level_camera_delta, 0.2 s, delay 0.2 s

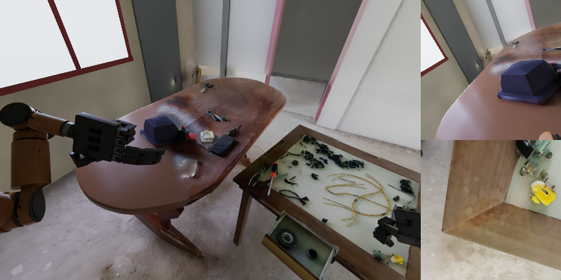R 677 674 310, 10 99 -11, -94 6 -32, 54, tips -95 -74 149, -107 -130 155, -81 -146 151, -37 -90 42, -19 -109 35. L -307 434 544, 2 53 85, 95 -27 15, 151, tips -94 46 167, -183 208 115, -160 232 110, -37 91 42, -19 109 35. Base. Camera 739, 1 60 80, 100 -1 0

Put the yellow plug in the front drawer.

R504507487500502500499t500500500i500500500m500501500r500500499l500500500 L500500500500500500500t500500500i500500501m500500500r500500500l500500500 B500500500
